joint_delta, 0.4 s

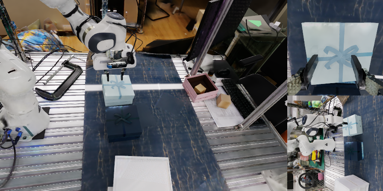R joints 46 -6 -23 -154 -6 149 -23, 382 164 125, 1 -1 -100, 99 10 1, 60. Camera 317 -508 773, 22 63 -74, 97 -17 15

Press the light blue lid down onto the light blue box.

R500498500495500503500501
